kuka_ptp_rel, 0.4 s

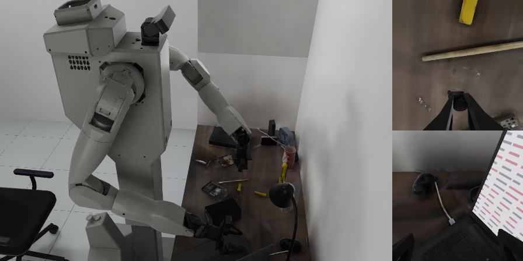R joints 26 -3 -1 97 -4 -1 0, 452 -246 115, 94 -1 -35, -1 -100 0, 89. L joints 36 52 -79 -85 -4 37 47, 459 285 55, 0 -1 -100, -100 -10 0, 15. Torso joints -114. Base. Camera 375 -1240 1334, -8 82 -56, 100 10 0

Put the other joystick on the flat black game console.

L: PTP_REL {A1 -0.02, A2 4.88, A3 1.86, A4 0.70, A5 2.18, A6 -2.68, A7 0.23}
L: GRIP(11.5)
